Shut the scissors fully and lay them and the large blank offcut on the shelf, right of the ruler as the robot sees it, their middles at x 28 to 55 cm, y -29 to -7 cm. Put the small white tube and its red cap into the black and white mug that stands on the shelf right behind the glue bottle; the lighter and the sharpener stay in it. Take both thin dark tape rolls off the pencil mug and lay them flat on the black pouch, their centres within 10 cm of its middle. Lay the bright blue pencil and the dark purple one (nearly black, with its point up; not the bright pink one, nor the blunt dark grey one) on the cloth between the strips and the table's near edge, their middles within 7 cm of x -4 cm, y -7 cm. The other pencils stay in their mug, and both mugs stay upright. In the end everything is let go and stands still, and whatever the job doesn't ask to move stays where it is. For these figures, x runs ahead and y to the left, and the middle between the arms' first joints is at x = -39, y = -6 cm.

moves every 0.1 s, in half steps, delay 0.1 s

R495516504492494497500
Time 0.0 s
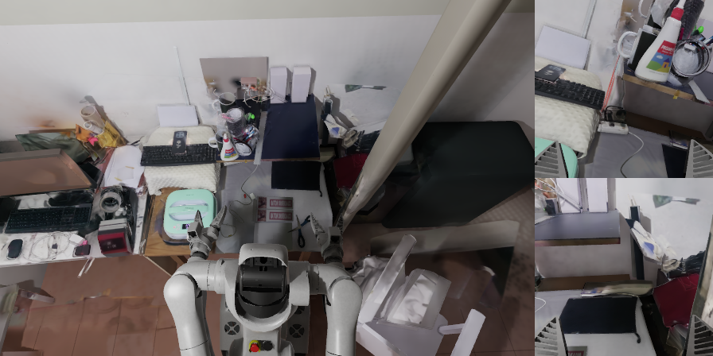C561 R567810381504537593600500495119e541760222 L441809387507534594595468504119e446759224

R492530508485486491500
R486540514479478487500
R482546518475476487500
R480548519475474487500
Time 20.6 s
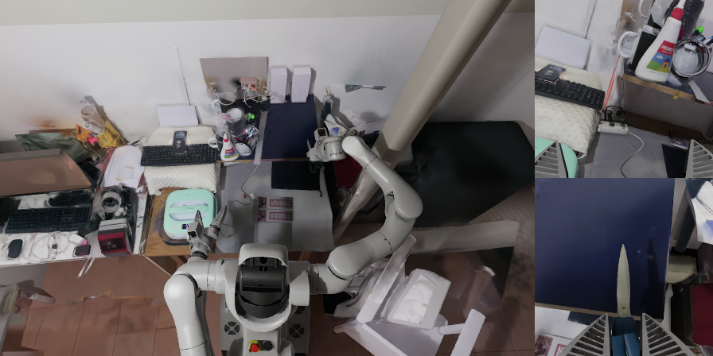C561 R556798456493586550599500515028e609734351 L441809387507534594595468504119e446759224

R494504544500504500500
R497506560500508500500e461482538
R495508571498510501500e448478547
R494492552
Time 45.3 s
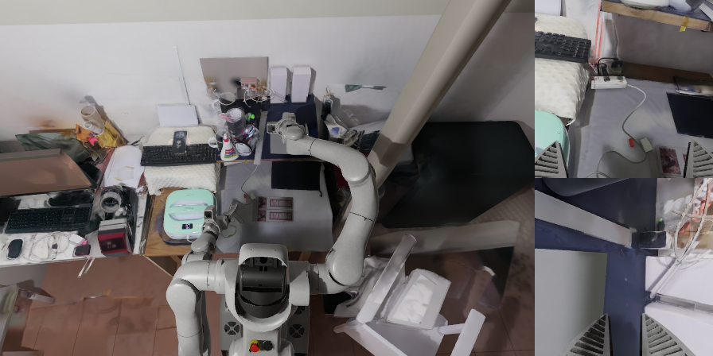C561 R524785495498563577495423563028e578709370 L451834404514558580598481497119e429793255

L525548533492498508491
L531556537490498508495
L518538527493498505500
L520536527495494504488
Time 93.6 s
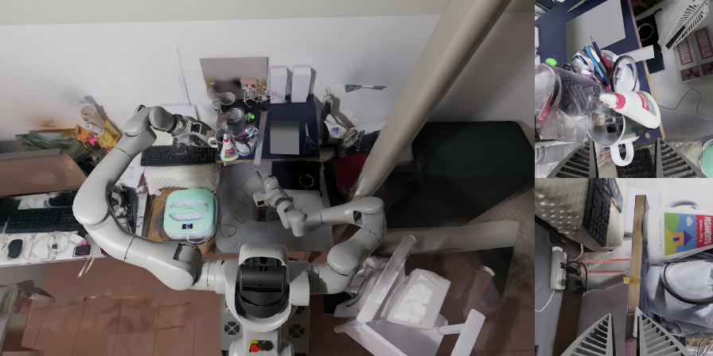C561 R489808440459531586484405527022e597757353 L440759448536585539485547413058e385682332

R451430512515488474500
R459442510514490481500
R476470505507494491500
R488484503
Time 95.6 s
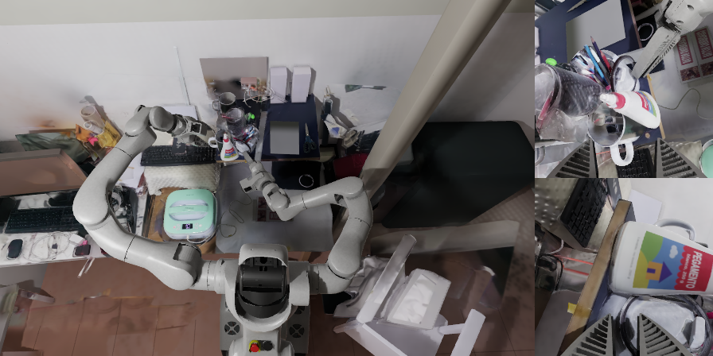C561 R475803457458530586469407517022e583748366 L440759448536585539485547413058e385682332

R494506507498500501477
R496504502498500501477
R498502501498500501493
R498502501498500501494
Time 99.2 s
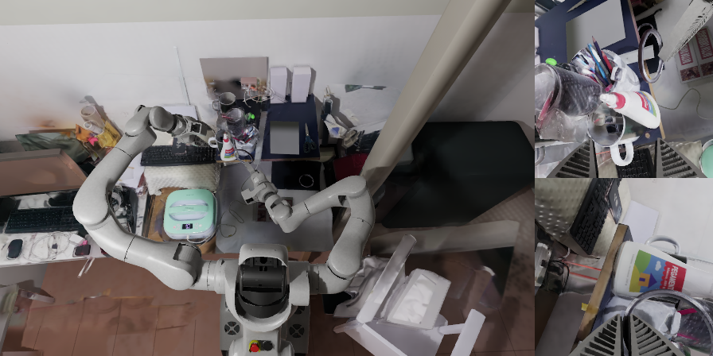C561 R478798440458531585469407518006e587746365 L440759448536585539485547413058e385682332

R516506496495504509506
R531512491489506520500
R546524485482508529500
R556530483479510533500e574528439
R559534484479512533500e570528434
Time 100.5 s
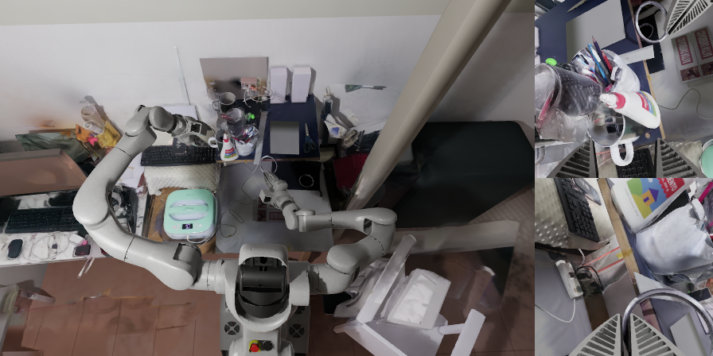C561 R502816436466537586535420548006e606766339 L440759448536585539485547413058e385682332

R511562491479524524500
R508560492480524525500e472566464
R508560494480526525500e468570459
R510576483478526524500
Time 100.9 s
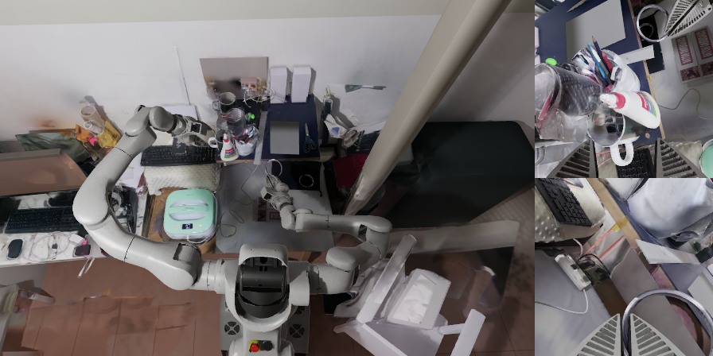C561 R505826437475542587557434549006e601776335 L440759448536585539485547413058e385682332

R507572486478526524500
R510564498480526525500
R512562502481526527500e463556457
R514566507481526527500e459558452
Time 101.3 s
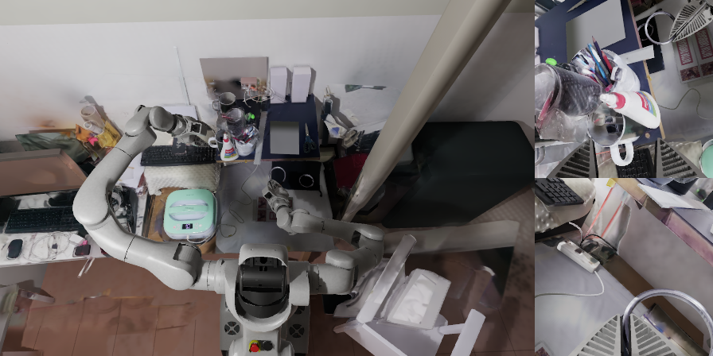C561 R508836439483549585576451544006e595785329 L440759448536585539485547413058e385682332

R511586495478524526500
R510584504480524525500
R515572520484524524500
R509552518488516518500e462530477
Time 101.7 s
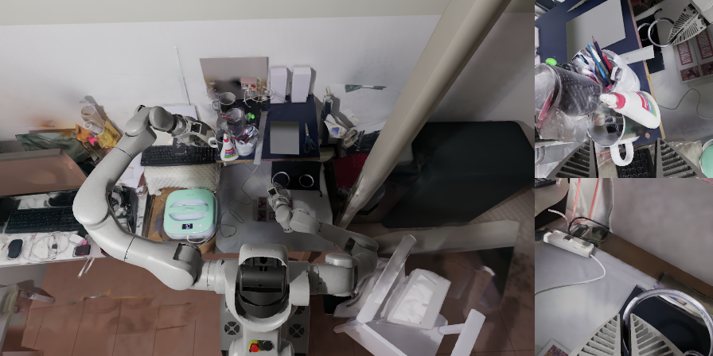C561 R511852441488558581589470535006e588793324 L440759448536585539485547413058e385682332

R509548522491514515500e460528477
R511566521489514515500
R516568533490514517500
R510536524496510510500
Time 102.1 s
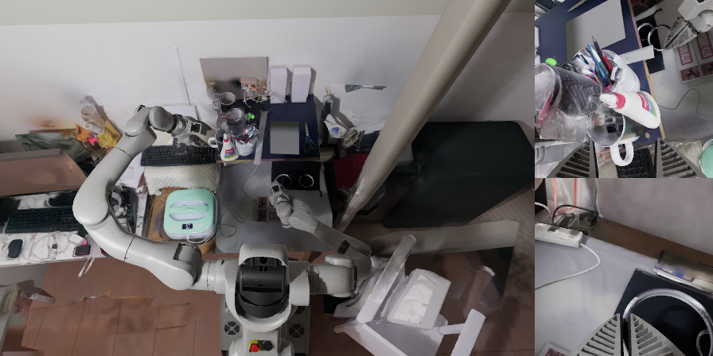C561 R514863447490562578594481527006e582797322 L440759448536585539485547413058e385682332

R509534527498508510500e473512498
R512542540496508512500e468512502
R519556546496510512500
R510534530499506507500
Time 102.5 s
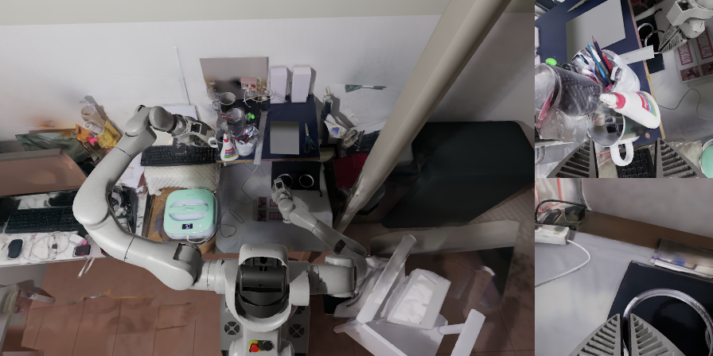C561 R517872453490563577597489522006e576798323 L440759448536585539485547413058e385682332

R511526537499506507500
R514534550500508511500
R520542559500510511500
R512522540501506508500
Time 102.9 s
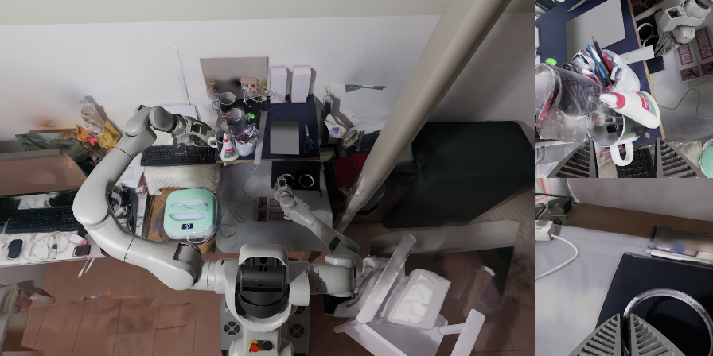C561 R520881460490564576598494518006e570798326 L440759448536585539485547413058e385682332

R510522541501506508500
R514536549499508509500
R512524538499506507500
R504510524
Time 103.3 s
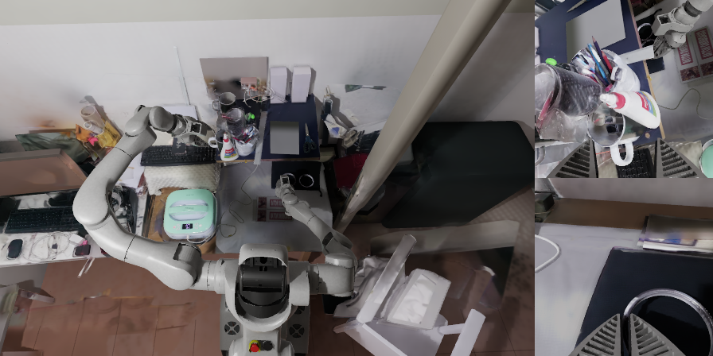C561 R523887467490565575599499514006e564797331 L440759448536585539485547413058e385682332

R501512517
R500520511
R496520506
R495514504
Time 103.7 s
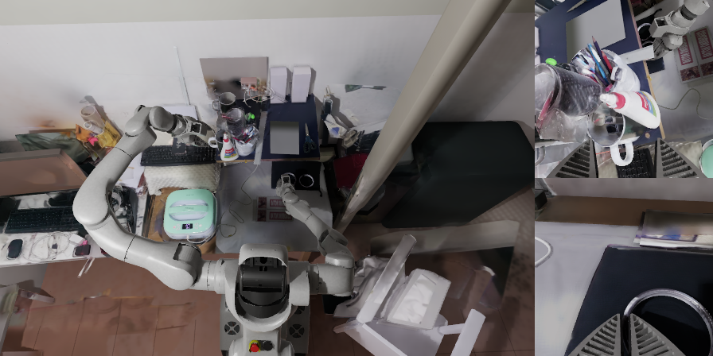C561 R523891469490565575599500513006e560797333 L440759448536585539485547413058e385682332

R495508504
R495504504
R497502503
R497498503503500501518
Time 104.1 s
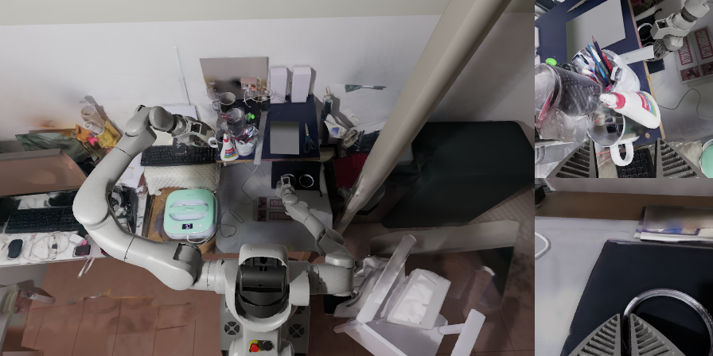C561 R523893469490565575599500513006e557796334 L440759448536585539485547413058e385682332

R497496503503500501518
R496498502501500502512
hold
hold
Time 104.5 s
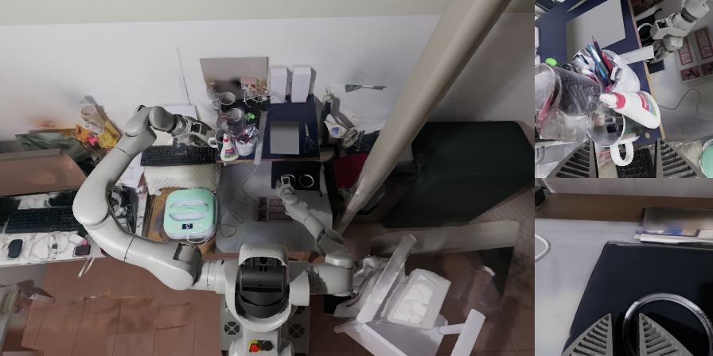C561 R523893469490564576599500513022e558797333 L440759448536585539485547413058e385682332

hold
hold
R500478489
R500456478
R503438464
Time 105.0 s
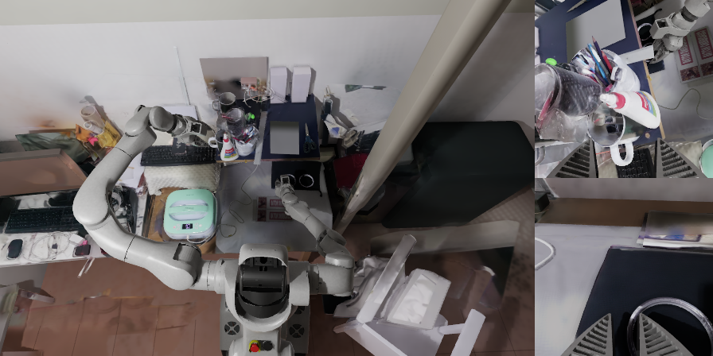C561 R522888468489564576599501513023e561797331 L440759448536585539485547413058e385682332

R506428456e557514455
R505438461e540510462
R502460462
R501482476
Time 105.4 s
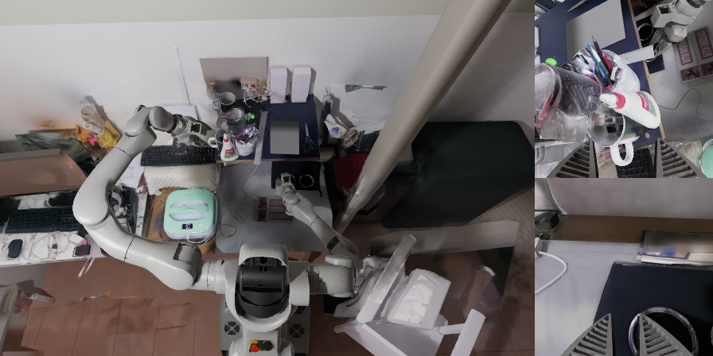C561 R522875462489564576599501513023e570799325 L440759448536585539485547413058e385682332

R502496490
R505504496
R505504496
R505504496
R503502497
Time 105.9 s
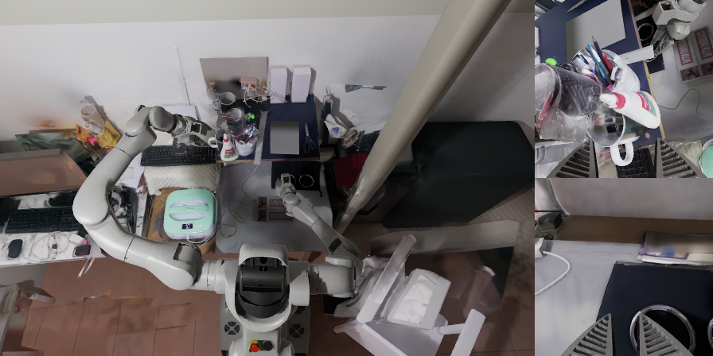C561 R522874461489564576599501513023e571799324 L440759448536585539485547413058e385682332

hold
hold
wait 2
R493480477506498500500
R483460453513498501500
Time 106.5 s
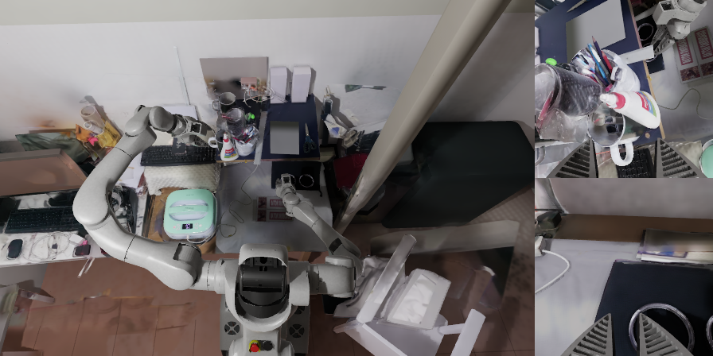C561 R522872459489563577599500513023e573800321 L440759448536585539485547413058e385682332

R474444431520496502500
R468436418523496503500
R464426424521496504500
R462416435521496504500
